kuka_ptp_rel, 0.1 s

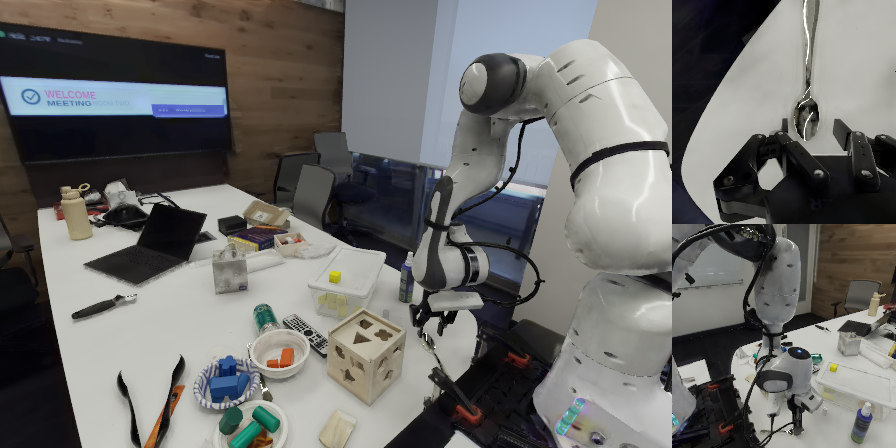R joints -23 44 0 -141 3 186 5, 380 -164 46, 0 0 -100, 54 84 0, 59. Camera -15 572 669, 70 -63 -35, -66 -75 3

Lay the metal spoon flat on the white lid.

PTP_REL {A1 0.00, A2 0.01, A3 0.02, A4 0.00, A5 0.00, A6 0.00, A7 -0.07}
GRIP(57.9)
